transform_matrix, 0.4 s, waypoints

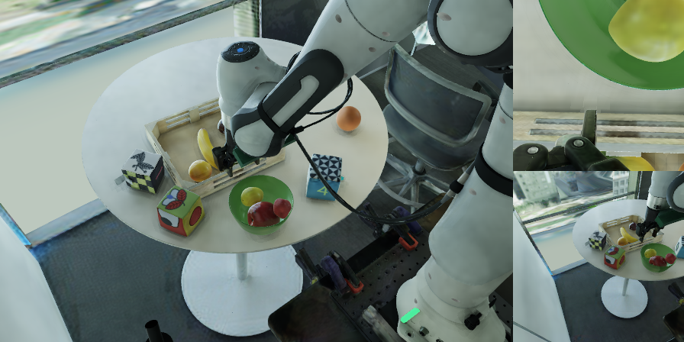R 489 144 113, 6 -3 -100, 6 100 -3, 70. Camera -72 493 879, 53 -37 -76, -57 -82 0
matrix: -0.996 0.063 0.060 0.489 0.061 0.998 -0.030 0.144 -0.062 -0.027 -0.998 0.113; gripper: 0.070

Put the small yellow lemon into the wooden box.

matrix: -0.991 0.056 0.119 0.432 0.057 0.998 0.005 0.150 -0.118 0.011 -0.993 0.122; gripper: 0.071
